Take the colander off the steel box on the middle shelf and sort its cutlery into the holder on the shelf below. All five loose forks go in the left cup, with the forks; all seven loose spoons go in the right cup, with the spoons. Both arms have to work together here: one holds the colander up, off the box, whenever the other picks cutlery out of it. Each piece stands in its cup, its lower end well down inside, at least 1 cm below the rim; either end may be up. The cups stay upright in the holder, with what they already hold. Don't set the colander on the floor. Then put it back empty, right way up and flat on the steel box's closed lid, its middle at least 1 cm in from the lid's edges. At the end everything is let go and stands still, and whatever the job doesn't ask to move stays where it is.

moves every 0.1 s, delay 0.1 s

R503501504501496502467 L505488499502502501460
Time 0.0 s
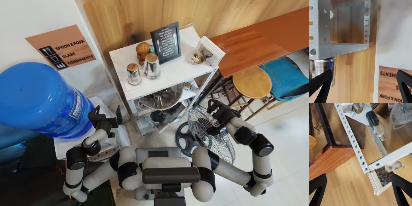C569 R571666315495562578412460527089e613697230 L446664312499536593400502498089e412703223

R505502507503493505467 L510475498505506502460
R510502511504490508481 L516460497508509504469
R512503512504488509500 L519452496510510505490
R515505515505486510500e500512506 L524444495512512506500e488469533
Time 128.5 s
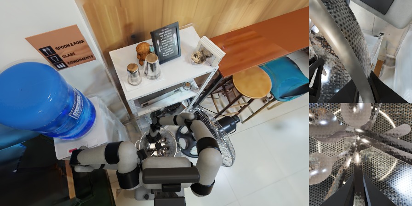C569 R501810289516593467410500457011e551699301 L479804270526592531416537460012e412692256

R499500501500500500489
R499500501500500500489
R500493501504501501490
R500486501507501503490
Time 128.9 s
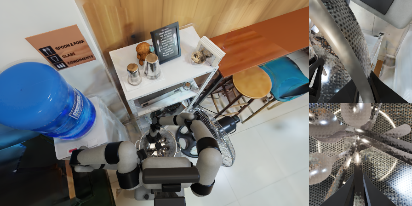C569 R500809289515593468410500457011e552698301 L479804270525592531416537460012e412692256

R502480500511499504490
R507481506515501505490
R507479503517501506490
R507477503518501507490
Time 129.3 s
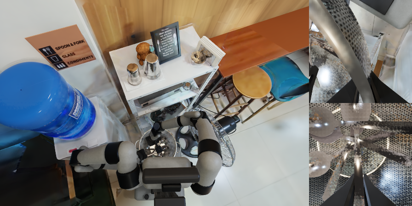C569 R499802287505599486410499457011e559690302 L479804270526592531416537460012e412692256

R506475503519500507490
R506476504519501507490
R505477503518501507490
R506478503519501507490e523494492
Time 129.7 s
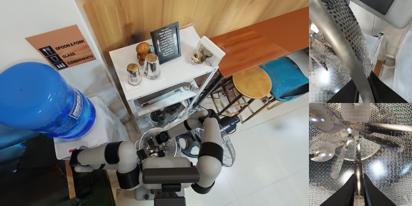C569 R500793286494599509410498457011e567683301 L479804270526592531416537460012e412692256

R504478505517501506490e522498491
R504479504513502505490
R501480506508501502490
R499479510503501500490
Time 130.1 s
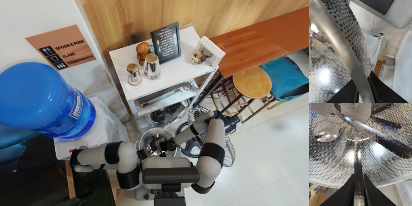C569 R500785287484594529410499456011e573680299 L479804270526592531416537460012e412692256

R501486513e510494496
R502494508e510500496
R504500501
hold
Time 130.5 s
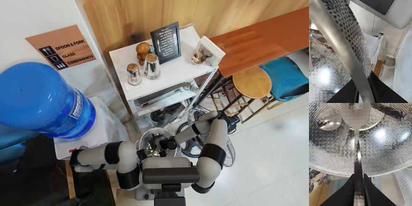C569 R500781291485594532410500457011e575678298 L479804270526592531416537460012e412692256

hold
hold
hold
hold
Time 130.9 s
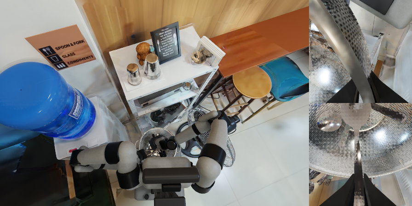C569 R500780290485594532410500457011e575678298 L479804270526592531416537460012e412692256

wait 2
R502491503502501496490
R504482505503501492490
R505478509503503489490
R507479517505504486490e494490504
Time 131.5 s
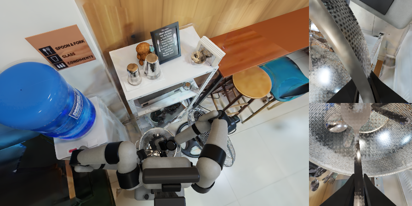C569 R502777290493594533409508459011e575677299 L479804270526592531416537460012e412692256

R510481518506505483490e490493505
R513482517505506482490
R521484526506508481490
R526485536508510480490
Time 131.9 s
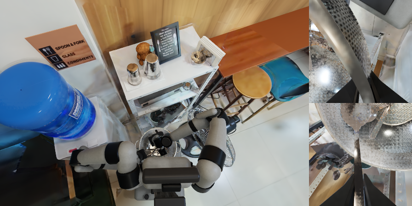C569 R508770298519590540411533468011e571673300 L479804270526592531416537460012e412692256

R536493545509513481490e481477504
R538497547508513485490e481476503
R540501551510512488490
R540506549509511491490
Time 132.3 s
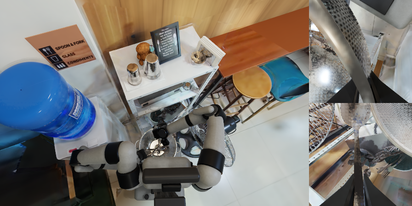C569 R522767316547576545419557489011e566667302 L479804270526592531416537460012e412692256

R538509548512508494490
R535510550515506496490e492501502
R521511543518499498490e487506503
R505506541522492499490
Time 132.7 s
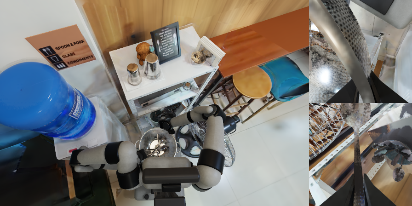C569 R538771336559561553424564510011e565667302 L479804270526592531416537460012e412692256

R487504528522486502490
R484504518520484501490
R478502513518483501490
R474499515519482501490e497525500
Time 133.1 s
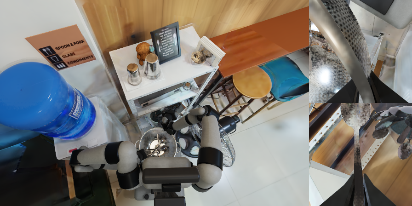C569 R535772347545542579421559514011e561674303 L479804270526592531416537460012e412692256

R472503516517480501490e502529498
R475510514514480501490
R483520528506483503490
R483531538496485504490
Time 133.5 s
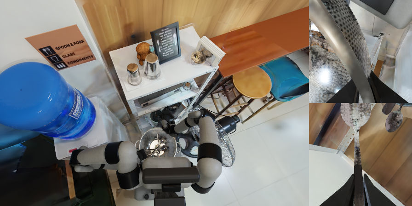C569 R525774354520524595417556503011e560684302 L479804270526592531416537460012e412692256

R490534541489490506490e511524495
R498534537485495507490e513522494
R506533527486496508490
R512531522487497507490
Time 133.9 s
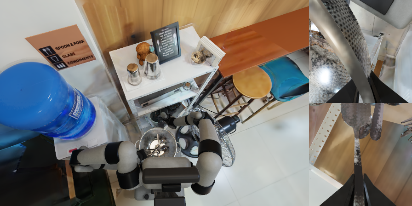C569 R518787369502539592413546482011e561692301 L479804270526592531416537460012e412692256

R504524515490496509490
R497514513494496509490
R496511508496497508490
R495508506497498507490
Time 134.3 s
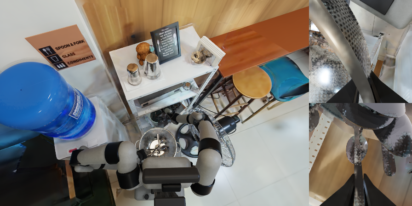C569 R521796375493551586411535472011e562697299 L479804270526592531416537460012e412692256

R494502504499498504523
R494499503500499502523
R495498503500500502519
R496498503
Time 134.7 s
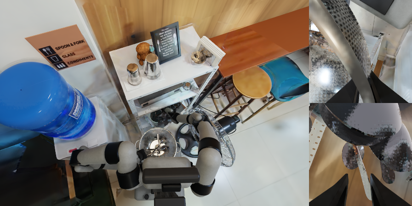C569 R521798376490552585410532469031e562699299 L479804270526592531416537460012e412692256

R497498502
R497498502
R497498502
R498498502
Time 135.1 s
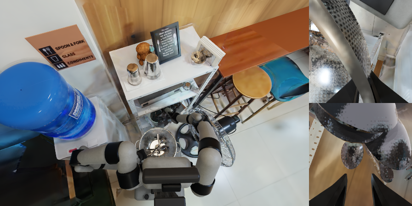C569 R520798376489552585410531469033e561699299 L479804270526592531416537460012e412692256

hold
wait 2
R502499493497501498500
R504498485494502497500
R506496475489502495500
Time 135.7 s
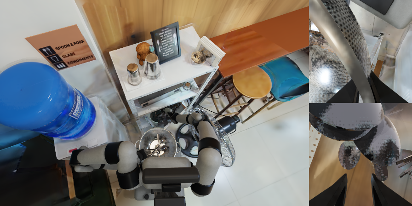C569 R518798374489555583409528469033e562698299 L479804270526592531416537460012e412692256

R516496472487502493500
R521493468483502493500
R520491463480503494500
R518486462478502496500
